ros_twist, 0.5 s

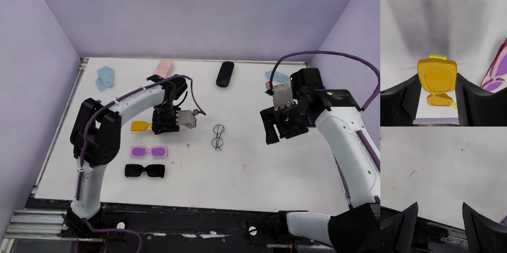R 267 -284 173, 30 12 -95, 36 -93 0, 64. L 365 121 37, -1 1 -100, -100 0 1, 47. Camera -46 -12 778, 49 1 -87, 3 -100 0

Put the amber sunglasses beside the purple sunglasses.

right_twist: {linear: {x: 0.000, y: 0.000, z: 0.000}, angular: {x: 0.00, y: 0.00, z: 0.00}}
right_gripper: {position: 0.063}
left_twist: {linear: {x: 0.000, y: -0.001, z: 0.001}, angular: {x: 0.01, y: 0.00, z: 0.00}}
left_gripper: {position: 0.002}
